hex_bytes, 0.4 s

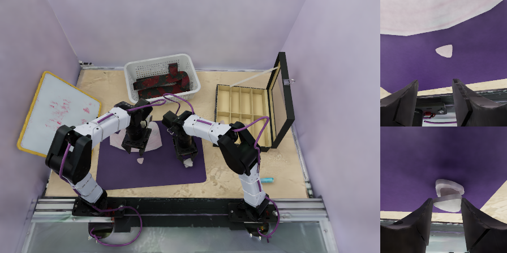R 25 954 371, 4 100 -4, 97 -3 24, 38. L -190 913 385, -1 100 -1, 98 1 -19, 44. Camera 990, 4 87 49, 100 -4 0

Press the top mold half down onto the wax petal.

8078098017FF8157FDB74800800800800800800820
